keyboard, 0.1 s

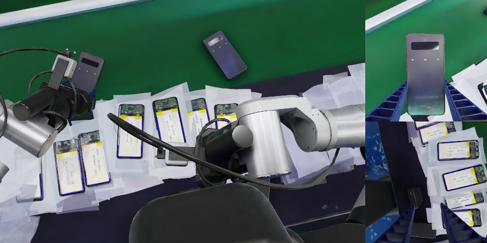R 24 920 104, -42 91 -6, 1 7 100, 49. L -255 1048 319, 23 79 57, 94 -2 -35, 65. Camera 1152, 0 98 21, 100 0 0

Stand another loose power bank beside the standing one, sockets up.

R> a10 r11 w13 k3 e4 j2 L> d15 r16 s16 i6 e2 l3 x41
